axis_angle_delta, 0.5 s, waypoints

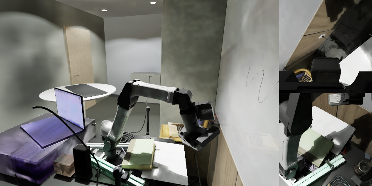R 412 27 187, 32 29 -90, -68 -59 -44, 44. Camera 367 -680 585, -27 93 -25, 96 28 0

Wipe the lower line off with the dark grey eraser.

position: -7.3 1.4 -5.9; rotation: -0.37 0.85 0.36 27.7; gripper: 3.0
